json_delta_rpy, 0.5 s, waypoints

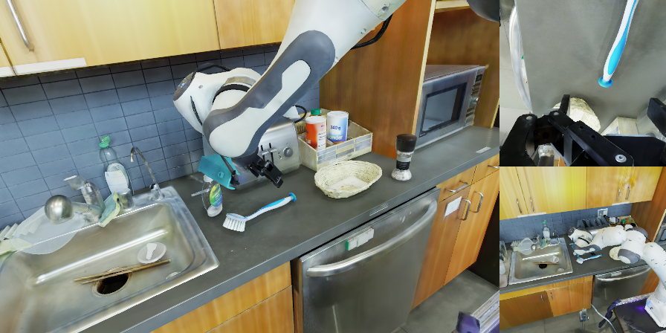R 559 307 131, 7 -56 -83, 99 13 -1, 86. Camera 1 642 479, 81 -41 -42, -49 -86 -11

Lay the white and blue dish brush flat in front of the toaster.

{"arm": {"position": {"x": 2.2, "y": 1.1, "z": -2.8}, "rotation": {"roll": -0.2, "pitch": -0.1, "yaw": -0.3}, "grip": 1.00}}
